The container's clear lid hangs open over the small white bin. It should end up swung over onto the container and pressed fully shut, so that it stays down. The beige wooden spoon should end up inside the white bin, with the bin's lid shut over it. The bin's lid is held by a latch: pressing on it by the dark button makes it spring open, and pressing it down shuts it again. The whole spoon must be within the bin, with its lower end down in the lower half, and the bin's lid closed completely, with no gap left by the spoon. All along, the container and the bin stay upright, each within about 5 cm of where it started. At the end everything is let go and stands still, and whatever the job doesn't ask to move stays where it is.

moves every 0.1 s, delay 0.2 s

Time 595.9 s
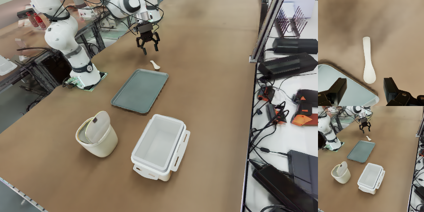C549 R474640487515593465592500539064e386497467

hold
hold
hold
hold
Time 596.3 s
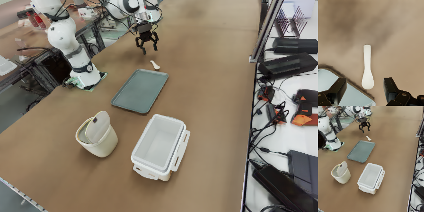C549 R473641490516593466590500543064e386497468

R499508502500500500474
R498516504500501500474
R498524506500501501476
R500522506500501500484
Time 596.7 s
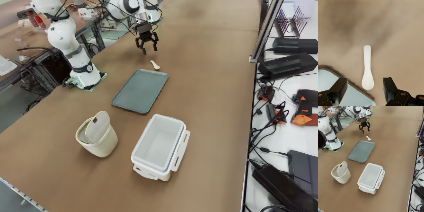C549 R472643490516593466591500542059e387498468

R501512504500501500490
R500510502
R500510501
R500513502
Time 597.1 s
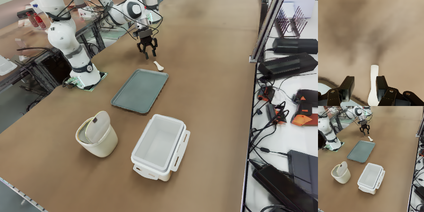C549 R472650492515593466591500541038e394500470

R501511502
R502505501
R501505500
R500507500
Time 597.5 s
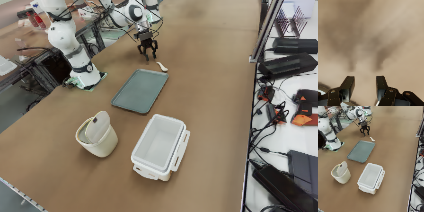C549 R471654493515593466591501541038e398502471

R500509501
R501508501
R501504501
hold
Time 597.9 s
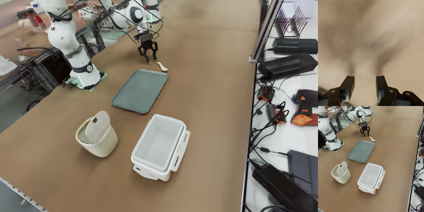C549 R471657493515593466591501541038e400503471

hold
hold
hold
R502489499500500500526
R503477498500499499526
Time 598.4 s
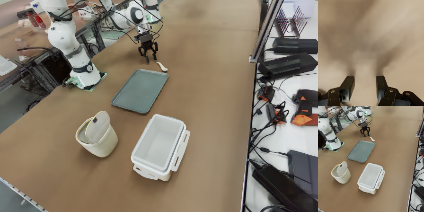C549 R471658493515593466591501541038e400503471

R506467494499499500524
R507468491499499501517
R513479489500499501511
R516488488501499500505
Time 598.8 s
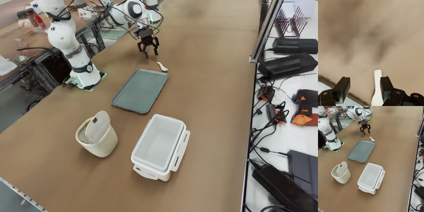C549 R474648491516592465591500542056e394500470

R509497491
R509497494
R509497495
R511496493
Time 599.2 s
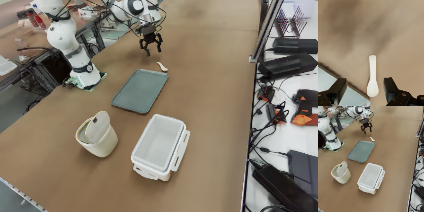C549 R479643487517593466590499543064e391499468

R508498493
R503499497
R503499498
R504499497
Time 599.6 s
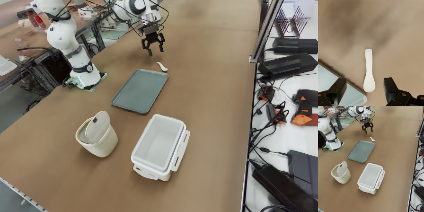C549 R483642484517593466590499543064e392499467

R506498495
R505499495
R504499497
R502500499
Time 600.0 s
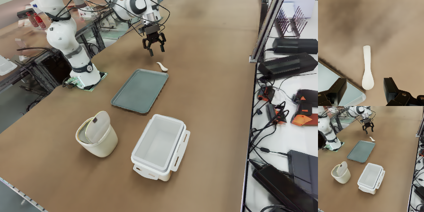C549 R485641483517593466590499543064e393499467

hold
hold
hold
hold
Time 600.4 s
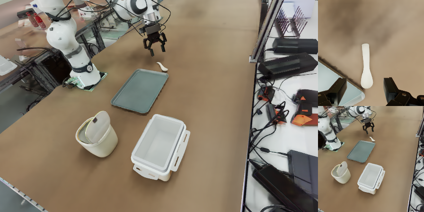C549 R486641482517593466590499543064e393500467

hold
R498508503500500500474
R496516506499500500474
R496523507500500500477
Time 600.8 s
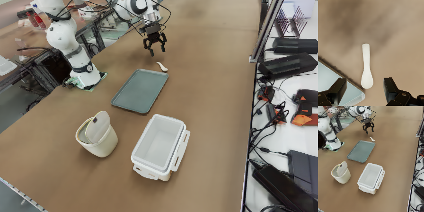C549 R486641482516593466590500543063e394500467

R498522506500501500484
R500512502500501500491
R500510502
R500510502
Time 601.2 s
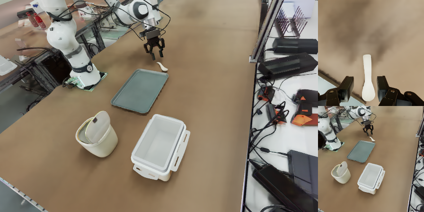C549 R484649485515593466591501542040e399502468

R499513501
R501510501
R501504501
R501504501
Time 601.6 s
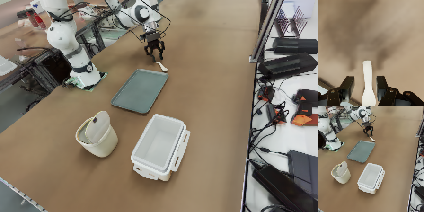C549 R483654485515593466591501542039e403504469

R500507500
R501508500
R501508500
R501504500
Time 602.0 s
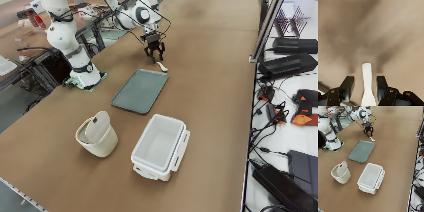C549 R483656486515593466591501542039e404505469

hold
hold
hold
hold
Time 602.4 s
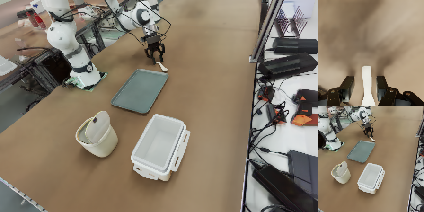C549 R483658486515593466591501542039e406506470

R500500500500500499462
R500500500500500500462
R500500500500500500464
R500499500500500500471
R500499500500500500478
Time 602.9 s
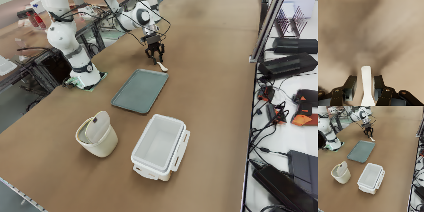C549 R484658486515593466591500542026e406506470

R500500500500500500483
R499500500500500500484
R500500500500500500484
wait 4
R500487500
R500475500
R498457499
